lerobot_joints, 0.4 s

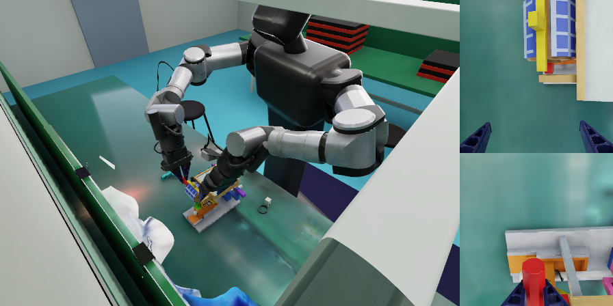R joints -91 -35 85 -60 -105 67 32, 458 -50 151, -1 14 -99, -98 -17 -1, 15. L joints -87 70 -85 -117 -110 -49 -85, 425 117 209, 36 -31 -88, -93 -17 -32, 76. Camera 644 618 871, -39 -65 -65, -86 51 0
{"right_j1.pos": -91.3, "right_j2.pos": -34.9, "right_j3.pos": 84.5, "right_j4.pos": -59.8, "right_j5.pos": -104.5, "right_j6.pos": 67.0, "right_j7.pos": 32.1, "right_grip.pos": 15, "left_j1.pos": -86.9, "left_j2.pos": 70.4, "left_j3.pos": -85.4, "left_j4.pos": -116.6, "left_j5.pos": -110.5, "left_j6.pos": -48.7, "left_j7.pos": -84.9, "left_grip.pos": 74}

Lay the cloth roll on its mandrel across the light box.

{"right_j1.pos": -91.0, "right_j2.pos": -33.9, "right_j3.pos": 84.7, "right_j4.pos": -58.8, "right_j5.pos": -104.3, "right_j6.pos": 66.6, "right_j7.pos": 32.2, "right_grip.pos": 0, "left_j1.pos": -86.9, "left_j2.pos": 70.4, "left_j3.pos": -85.4, "left_j4.pos": -116.6, "left_j5.pos": -110.5, "left_j6.pos": -48.7, "left_j7.pos": -84.9, "left_grip.pos": 74}
